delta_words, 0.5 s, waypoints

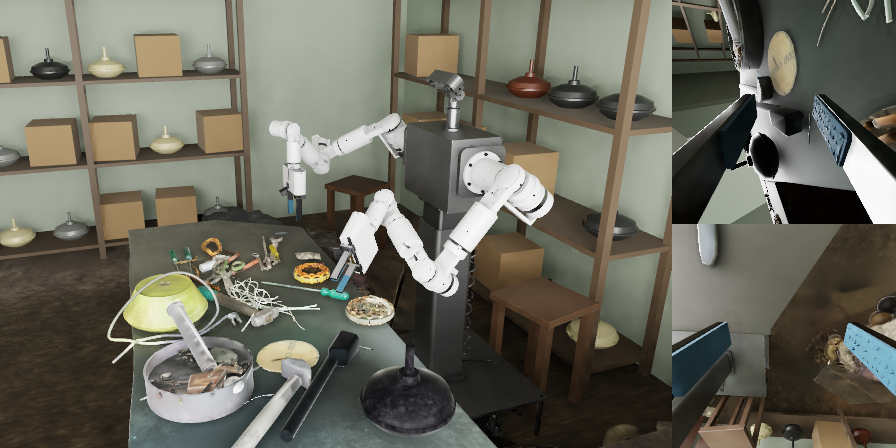R -156 773 2234, 0 100 -3, -37 3 93, 94. L 6 706 1490, -42 49 -76, 26 87 42, 46. Camera 821, 0 34 94, 100 0 0

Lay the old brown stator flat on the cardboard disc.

L right 31 up 21 away 21 tipnear 21 cw 1 tipleft 13 open 1
